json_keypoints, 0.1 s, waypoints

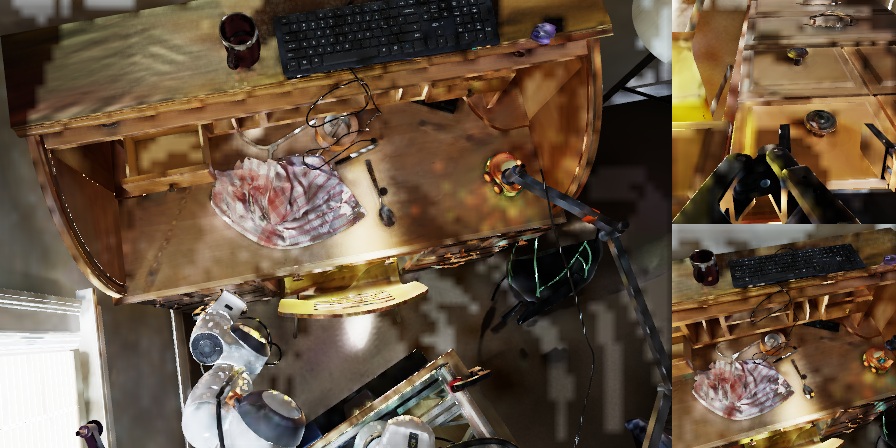R 542 167 -58, 35 -9 -93, 37 93 5, 55. Camera 291 -42 1385, 19 -12 -98, -54 -84 0
{"arm": {"points": [500.5, 177.3, 54.2, 528.2, 132.0, -59.7, 555.6, 201.4, -56.1]}}

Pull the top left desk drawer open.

{"arm": {"points": [529.0, 171.3, 2.7, 556.6, 126.0, -111.2, 583.4, 195.4, -108.0]}}
